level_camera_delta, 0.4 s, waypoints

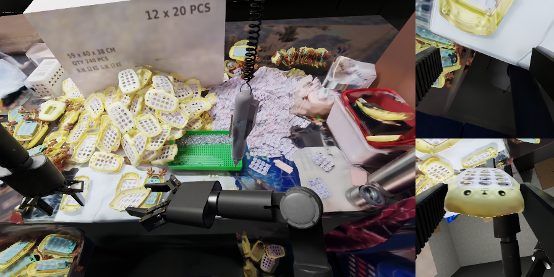R -173 437 141, -89 42 18, -33 -31 -89, 59. L -416 539 152, -3 98 -19, 94 10 34, 73. Camera 597, -3 82 57, 100 4 0

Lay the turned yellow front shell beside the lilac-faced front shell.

R501502500499500500493 L505501498503450508502
